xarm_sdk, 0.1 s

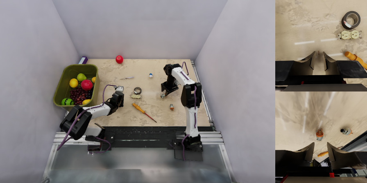R 383 -150 62, -13 -8 -99, -88 -46 15, 51. L 284 208 33, 73 -2 -68, -2 -100 1, 24. Camera -163 31 953, 51 4 -86, 9 -100 1
right.set_servo_cartesian([382.8, -150.2, 61.8, 171.2, -0.7, -62.5])
right.set_gripper_position(502)
left.set_servo_cartesian([283.6, 207.7, 32.8, 179.1, -47.1, -0.2])
left.set_gripper_position(238)

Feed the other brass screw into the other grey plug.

right.set_servo_cartesian([382.3, -149.3, 39.6, 170.1, 0.0, -62.6])
right.set_gripper_position(509)
left.set_servo_cartesian([275.7, 211.6, 20.4, 180.3, -45.7, -0.6])
left.set_gripper_position(231)
